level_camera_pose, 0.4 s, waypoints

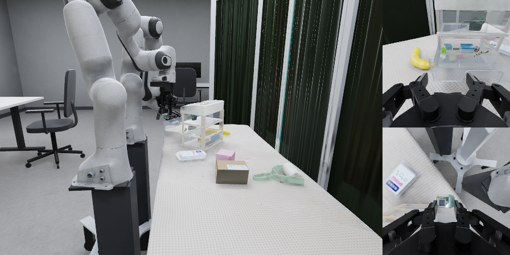R -131 246 1235, -3 99 -11, -83 3 55, 33. L -69 351 1474, 76 41 -50, -55 0 -84, 75. Camera 440, 0 26 97, 100 0 0
R467562559497599489417503555033 L483588619576541450445500416075

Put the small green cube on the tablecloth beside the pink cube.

R472564539498600491417503556017 L483588618576541449445500417085
